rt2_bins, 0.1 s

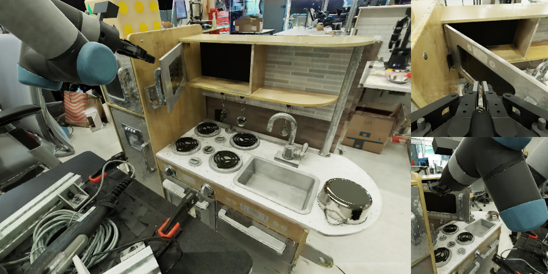R 555 209 395, 86 -11 -51, -12 -99 0, 6. Camera 163 -341 514, 64 55 -54, 62 -78 -5

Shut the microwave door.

0 136 116 127 128 127 131 237
